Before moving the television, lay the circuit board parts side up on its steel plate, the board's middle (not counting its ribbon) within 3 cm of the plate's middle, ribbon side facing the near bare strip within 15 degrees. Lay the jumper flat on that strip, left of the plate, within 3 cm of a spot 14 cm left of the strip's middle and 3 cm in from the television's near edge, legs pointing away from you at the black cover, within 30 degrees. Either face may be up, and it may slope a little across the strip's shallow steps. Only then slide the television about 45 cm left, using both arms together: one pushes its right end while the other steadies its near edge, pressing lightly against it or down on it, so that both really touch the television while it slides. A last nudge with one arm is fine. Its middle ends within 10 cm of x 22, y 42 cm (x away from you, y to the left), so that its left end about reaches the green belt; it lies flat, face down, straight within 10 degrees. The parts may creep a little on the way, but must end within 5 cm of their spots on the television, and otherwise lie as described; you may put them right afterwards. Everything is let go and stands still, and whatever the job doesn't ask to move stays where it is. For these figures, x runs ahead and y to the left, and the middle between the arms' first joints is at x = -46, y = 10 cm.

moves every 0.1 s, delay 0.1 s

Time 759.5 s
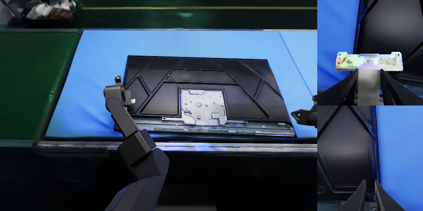C561 R665680333497578562599509493015e649626230 L455674345497597526599500511037e486654264

R532516497498503502500
R529519494498504500500
R523523494498503500500
R514520495497503502500
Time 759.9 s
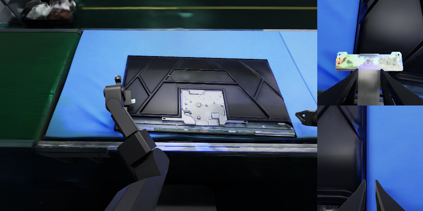C561 R674684334497578563599509494015e649623235 L455674345497597526599500511037e486654264

R507520496498503502500
R500521498
R497521497
R491520499498501503500
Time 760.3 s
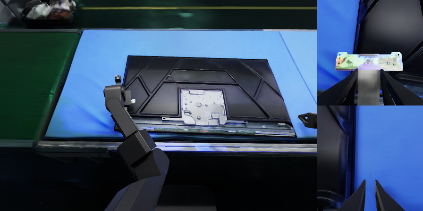C561 R680687332499578562599508492015e649622238 L455674345497597526599500511037e486654264

R487519501
R487518502
R488514502
R489515500
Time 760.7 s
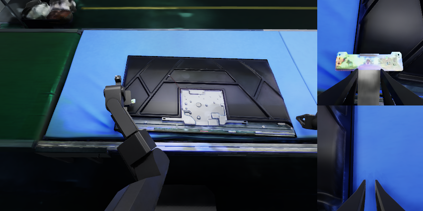C561 R679691332499579562599509491015e648622240 L455674345497597526599500511037e486654264

R488515501
R488516500
R488514501
R489512501
